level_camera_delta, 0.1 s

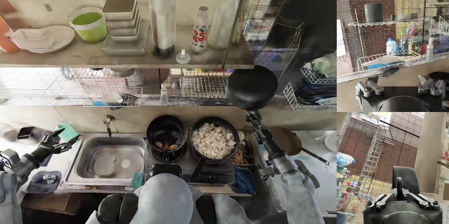R 356 557 438, -32 -21 92, -24 -93 -29, 11. L -464 618 406, 36 28 89, 92 2 -38, 90. Camera 1174, -2 76 64, 100 2 0

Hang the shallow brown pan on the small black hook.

R479498529494498505489
